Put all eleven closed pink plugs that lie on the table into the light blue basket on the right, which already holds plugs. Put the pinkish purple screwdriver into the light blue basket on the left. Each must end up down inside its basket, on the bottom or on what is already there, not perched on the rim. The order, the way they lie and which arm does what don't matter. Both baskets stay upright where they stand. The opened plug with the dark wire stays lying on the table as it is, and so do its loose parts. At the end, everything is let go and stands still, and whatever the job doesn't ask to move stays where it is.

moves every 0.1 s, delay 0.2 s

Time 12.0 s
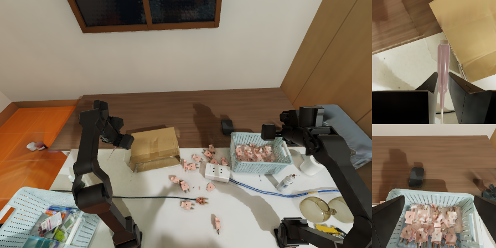C549 R594636359499563577600500502086 L414658359493597525595515471010

L435491443499482503491
L443491440499482503491
L452492438499483502491
L460492437499484502491
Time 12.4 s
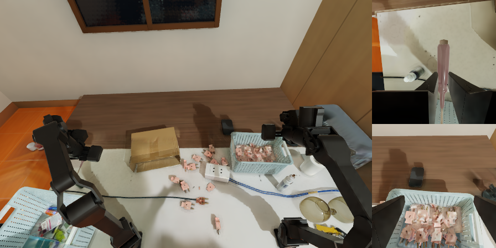C549 R594636359499563577600500502086 L382654334482596521598519500010

L467494438499485502491
L474494440499486502491
L481494443498486502491
L487495447498487501491
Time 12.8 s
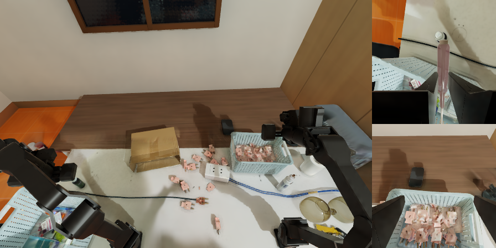C549 R594636359499563577600500502086 L367650309475596514595522521009

L491496452499489501491
L494497457499490501491
L498496463499491501491
L500498470499493500491
